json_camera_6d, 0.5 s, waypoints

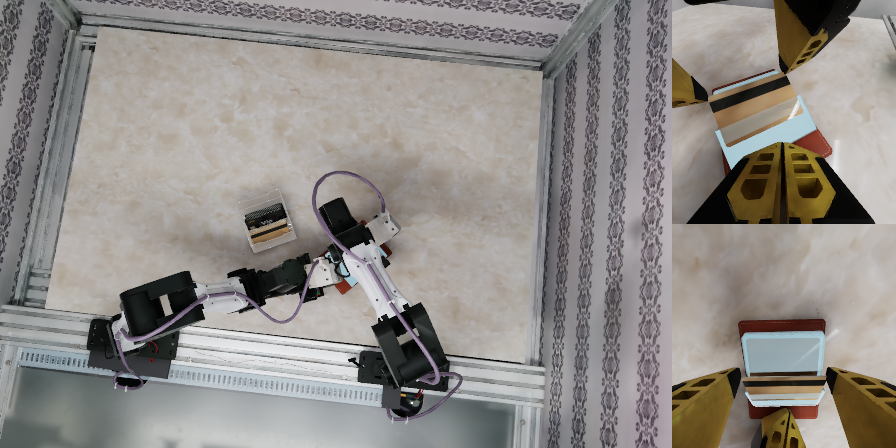R 60 55 1419, 17 4 98, 64 75 -15, 84. L -2 112 1436, 81 -10 58, 23 96 -17, 0. Camera 1451, 0 -18 -98
{"right": {"position": [0.060, 0.055, 1.419], "rotation": [0.749, -0.654, -0.102, 0.639, 0.755, -0.147], "gripper": 0.084}, "left": {"position": [-0.002, 0.112, 1.436], "rotation": [0.540, -0.271, -0.797, 0.235, 0.958, -0.167], "gripper": 0.000}}

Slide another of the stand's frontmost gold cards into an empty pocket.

{"right": {"position": [0.048, 0.066, 1.423], "rotation": [0.740, -0.668, -0.080, 0.653, 0.742, -0.153], "gripper": 0.079}, "left": {"position": [-0.008, 0.117, 1.450], "rotation": [0.586, -0.280, -0.760, 0.235, 0.957, -0.172], "gripper": 0.000}}
